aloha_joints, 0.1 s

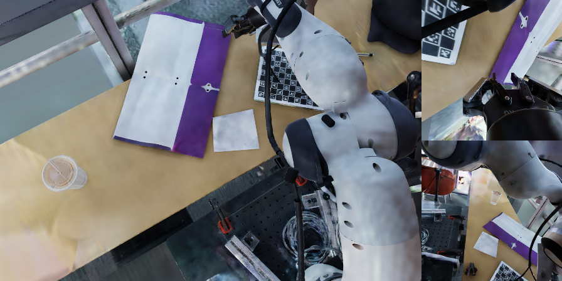R joints -14 64 -11 -61 54 122 -36, 786 -163 64, 31 49 -81, 14 82 55, 45. Camera 298 184 989, 22 -12 -97, -48 -88 0
[-0.243, 1.121, -0.187, -1.057, 0.943, 2.123, -0.622, 0.52]

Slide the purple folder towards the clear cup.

[-0.104, 1.038, -0.259, -1.154, 0.728, 2.099, -0.815, 0.52]
